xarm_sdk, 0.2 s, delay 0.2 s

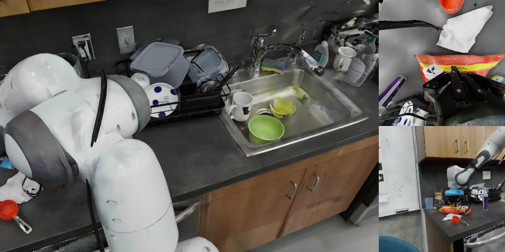R 577 247 80, 17 -16 -97, 62 78 -2, 0. Camera -219 35 881, 67 -26 -70, -35 -94 2
arm.set_servo_cartesian([577.4, 247.3, 79.6, -178.7, 13.6, 141.9])
arm.set_gripper_position(5)

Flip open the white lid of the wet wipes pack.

arm.set_servo_cartesian([590.8, 247.6, 74.3, -180.0, 14.7, 140.9])
arm.set_gripper_position(0)
